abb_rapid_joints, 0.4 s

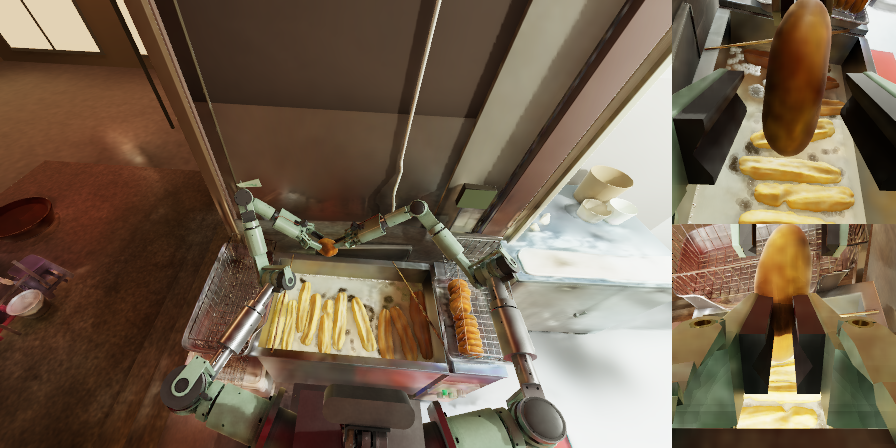R joints -3 74 40 -48 114 76 -41, 562 82 516, -12 82 -56, 98 0 -21, 9. L joints -1 96 -132 -64 -37 135 38, 565 157 510, -11 -83 -54, -98 0 20, 47. Camera -71 62 1357, 66 3 -75, 8 -100 2
T_ROB_R: MoveAbsJ [-3.5,73.8,40.1,-47.7,113.9,75.9,-41.3], vmax, fine, tool0;
T_ROB_R: g_MoveTo 9.4;
T_ROB_L: MoveAbsJ [-0.5,96.2,-131.6,-64.4,-36.7,134.6,38.5], vmax, fine, tool0;
T_ROB_L: g_MoveTo 47.0;

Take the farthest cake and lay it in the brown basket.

T_ROB_R: g_MoveTo 5.2;
T_ROB_L: MoveAbsJ [0.4,96.4,-130.4,-64.6,-37.8,133.7,38.1], vmax, fine, tool0;
T_ROB_L: g_MoveTo 46.3;
